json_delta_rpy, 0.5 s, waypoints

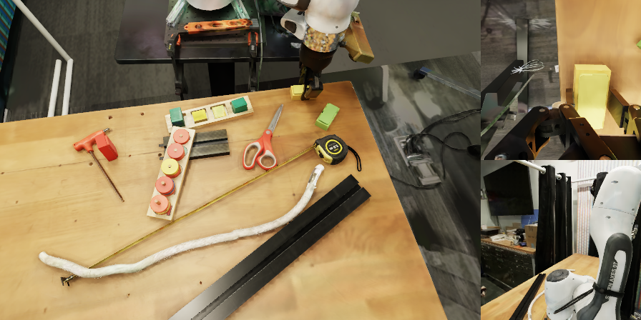R 351 262 19, 0 0 -100, 100 10 0, 35. Camera 864 103 642, -45 0 -89, -2 100 1

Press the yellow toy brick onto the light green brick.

{"arm": {"position": {"x": 0.2, "y": -0.5, "z": 12.4}, "rotation": {"roll": 0.0, "pitch": 0.0, "yaw": 0.5}, "grip": 0.00}}
